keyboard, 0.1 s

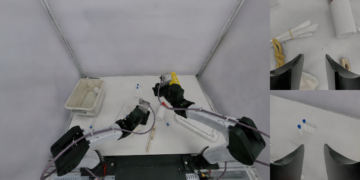R 133 573 493, -41 16 90, 91 0 42, 33. L 55 695 350, 50 45 74, 84 -7 -54, 38. Camera 802, -1 77 63, 100 2 0

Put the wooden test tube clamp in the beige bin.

L> d4 f7 s12 k2 q1 j1
